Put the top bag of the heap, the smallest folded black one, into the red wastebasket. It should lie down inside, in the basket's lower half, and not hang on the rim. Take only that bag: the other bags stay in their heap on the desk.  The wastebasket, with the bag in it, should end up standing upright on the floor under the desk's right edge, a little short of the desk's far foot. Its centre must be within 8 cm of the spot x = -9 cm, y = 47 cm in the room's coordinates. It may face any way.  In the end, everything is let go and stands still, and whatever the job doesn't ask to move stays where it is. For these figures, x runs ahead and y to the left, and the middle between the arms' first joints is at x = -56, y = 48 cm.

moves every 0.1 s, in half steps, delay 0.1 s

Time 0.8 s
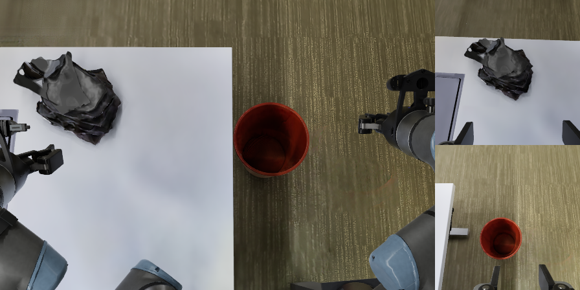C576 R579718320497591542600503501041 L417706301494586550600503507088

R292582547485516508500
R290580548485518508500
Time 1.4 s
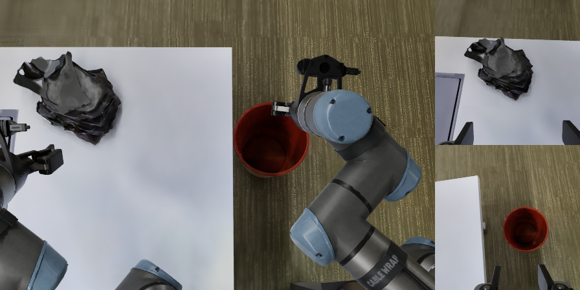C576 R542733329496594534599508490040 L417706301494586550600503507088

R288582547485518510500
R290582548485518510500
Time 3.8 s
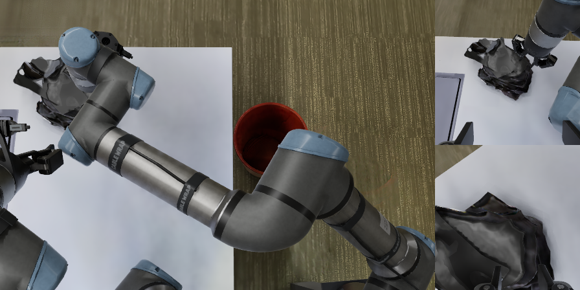C576 R425779356485599508587517454040 L417706301494586550600503507088

hold
hold
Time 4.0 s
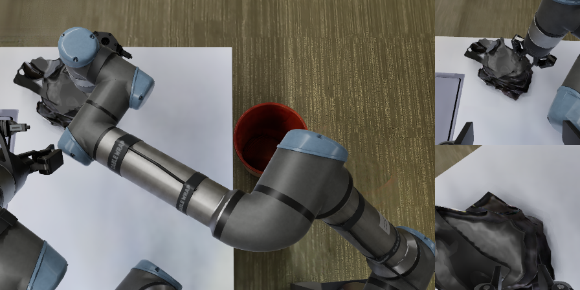C576 R425779356485599508587517454040 L417706301494586550600503507088

hold
R500508500
R500518500499500498500
R496536501497500495500
R493554502496498493500
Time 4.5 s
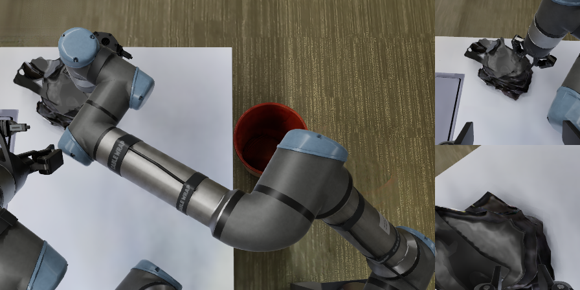C576 R425780356485599508587517454040 L417706301494586550600503507088

R491568504494498490500
R489576503493498488500
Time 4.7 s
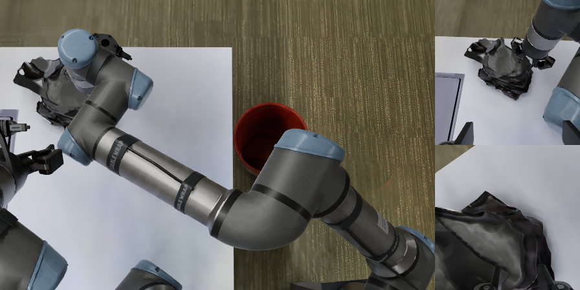C576 R424783356487599507587515454040 L417706301494586550600503507088

R489570503495498488500
R491560502494500490500
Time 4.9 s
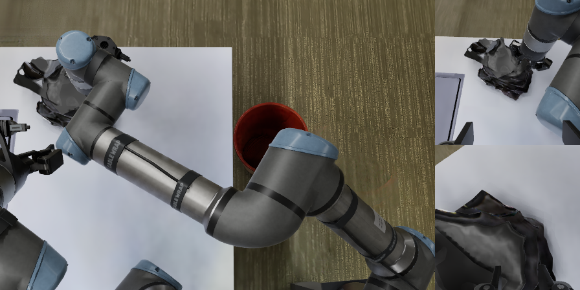C576 R424787357489599506588512454040 L417706301494586550600503507088

R493542502498500493500
R497526503
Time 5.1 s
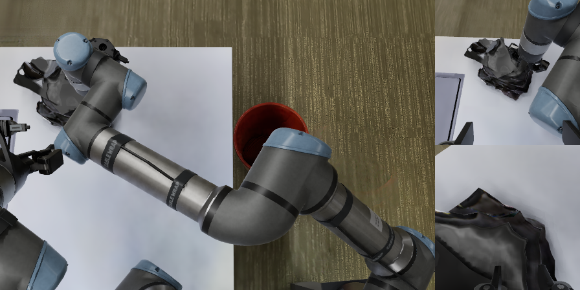C576 R423791357491600504588510454040 L417706301494586550600503507088

R498514501
R499508502
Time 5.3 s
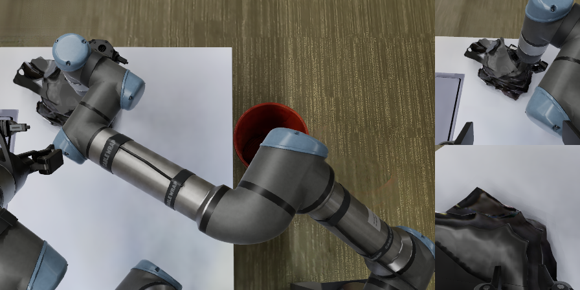C576 R423793357492600504588509454040 L417706301494586550600503507088

R500506500
R500504500
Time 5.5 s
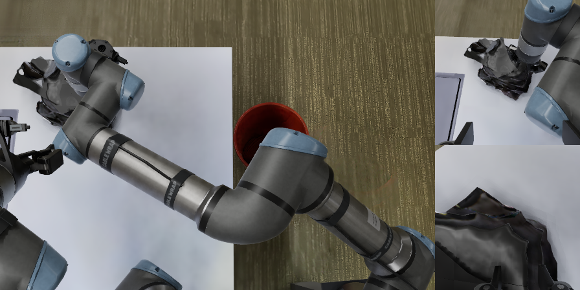C576 R423793357492600504588509454040 L417706301494586550600503507088

R500504500
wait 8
R502504501498500499461
R502502501498500499461
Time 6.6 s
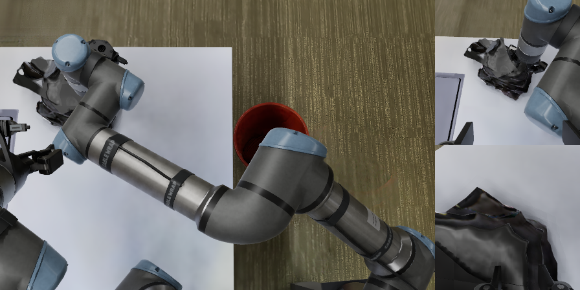C576 R423793357492600504588509454040 L417706301494586550600503507088

R502502501500500500461
hold
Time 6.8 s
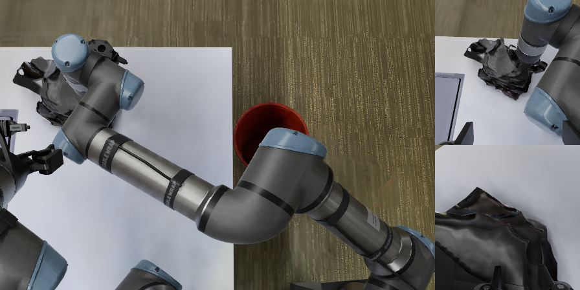C576 R423793357492600504588509454033 L417706301494586550600503507088

R502504501500500500474
R502502501500500500487
